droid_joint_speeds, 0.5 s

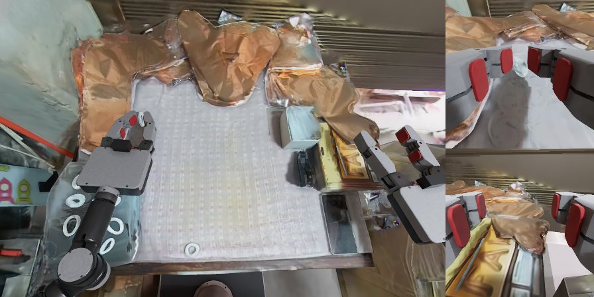R joints -132 45 -96 109 -112 -23 -31, 544 -459 148, 98 11 -19, 11 -99 -3, 106. L joints -89 -98 130 -67 91 35 -95, 665 217 46, 94 -8 -32, -10 -99 -5, 23. Camera 329 0 623, 36 -6 -93, -4 -100 5

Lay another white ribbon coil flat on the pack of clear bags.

[0.00, 0.00, 0.00, 0.00, 0.00, 0.00, 0.00, 0.00, 0.01, 0.01, 0.08, -0.14, -0.20, 0.08, 0.21, 0.79]
